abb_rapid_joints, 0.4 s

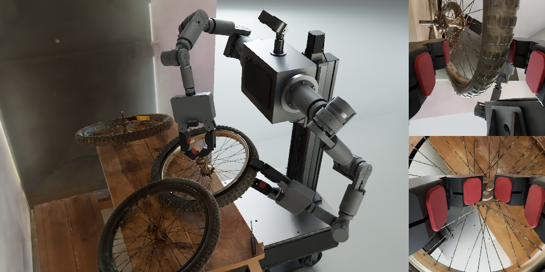R joints 18 104 137 48 -25 61 -14, 365 65 146, -6 31 -95, 79 -57 -24, 3. L joints -46 -92 79 -65 -134 103 52, 188 175 110, 67 -64 37, -9 43 90, 106. Camera 866 1477 1285, -28 -78 -56, -94 34 0
T_ROB_R: MoveAbsJ [17.9,103.9,137.1,48.1,-25.4,61.4,-13.6], vmax, fine, tool0;
T_ROB_R: g_MoveTo 2.6;
T_ROB_L: MoveAbsJ [-46.3,-92.2,78.7,-64.6,-133.8,102.9,52.1], vmax, fine, tool0;
T_ROB_L: g_MoveTo 106.0;

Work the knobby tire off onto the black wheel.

T_ROB_R: MoveAbsJ [17.8,103.2,137.5,49.2,-26.1,60.6,-13.0], vmax, fine, tool0;
T_ROB_R: g_MoveTo 0.0;
T_ROB_L: MoveAbsJ [-47.7,-91.8,78.7,-61.5,-133.4,104.0,53.2], vmax, fine, tool0;
